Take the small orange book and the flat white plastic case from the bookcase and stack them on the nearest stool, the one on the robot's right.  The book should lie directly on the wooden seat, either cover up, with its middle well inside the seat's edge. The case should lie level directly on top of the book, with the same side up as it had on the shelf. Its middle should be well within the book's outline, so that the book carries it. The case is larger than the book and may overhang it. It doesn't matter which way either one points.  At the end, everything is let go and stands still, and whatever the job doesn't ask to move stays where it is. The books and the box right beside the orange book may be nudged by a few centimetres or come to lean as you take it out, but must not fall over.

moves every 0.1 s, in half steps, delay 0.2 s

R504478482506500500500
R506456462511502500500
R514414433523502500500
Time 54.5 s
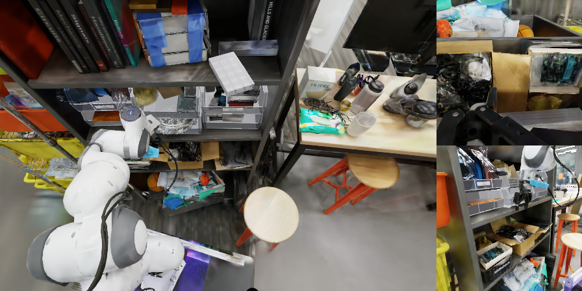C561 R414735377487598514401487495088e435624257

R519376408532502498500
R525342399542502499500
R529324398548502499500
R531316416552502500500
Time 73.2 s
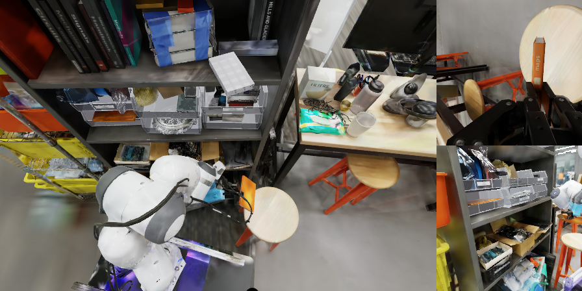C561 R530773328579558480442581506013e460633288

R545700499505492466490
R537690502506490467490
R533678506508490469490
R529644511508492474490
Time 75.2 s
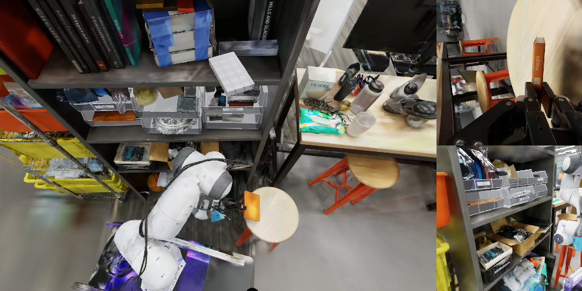C561 R538820325592537488463593505013e485677322

hold
R500510497498500493490
R500522497497500486490
R497548497495502470490
R493574499494502458490
R490590496493502452490
R489598495493502449490
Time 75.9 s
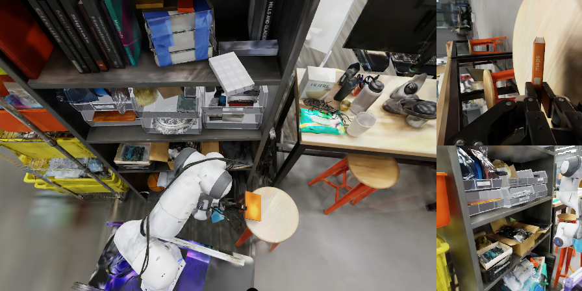C561 R539821325595529488471596504013e485683324

R491592495494504458490
R498582493495504468490
R503566494498506479490
R507552493498508487490
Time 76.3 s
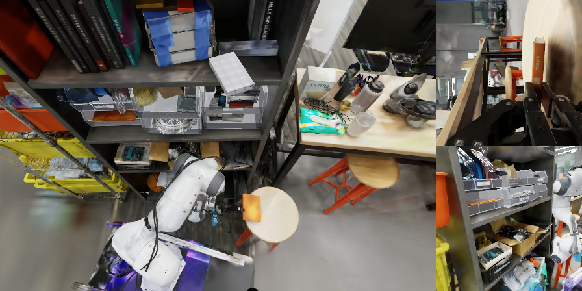C561 R537835325599505490495600500013e479709332

R507536493500508494490
R504522493500508497490
R501512493499508499490
R497508492497508500490
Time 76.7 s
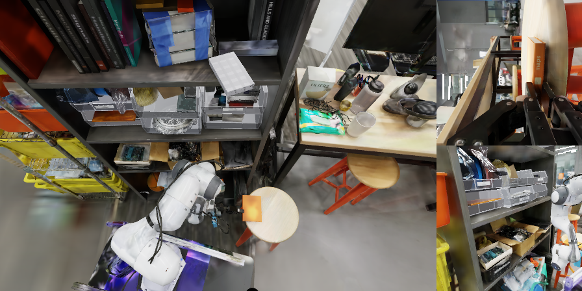C561 R538840325599500490500600501012e476720332

R497506492497506500490
R496506490497506500490
R494504492496506501490
R496504493
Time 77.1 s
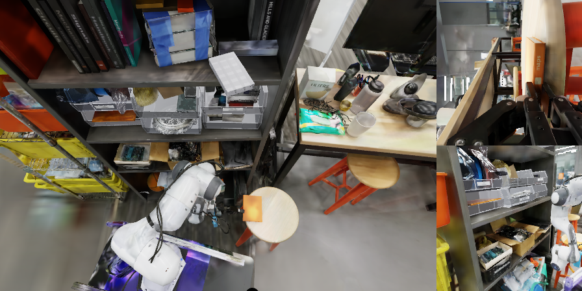C561 R538841325599499488501600501012e476721332

R497504497
hold
R500502503500500503516
R501502501500500503516
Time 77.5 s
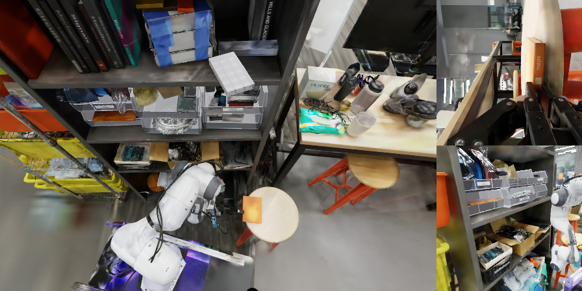C561 R538841324599499486501600500012e476722332

R501502501500500503516
R501502501500500503507
R479500505
R458496506
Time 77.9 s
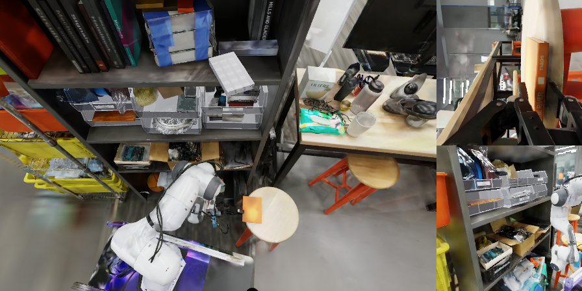C561 R538841324599499486501600500028e475722332

R449492515501500501487
R450488524500498500487
R474484525501498499476
R499480524500498497485
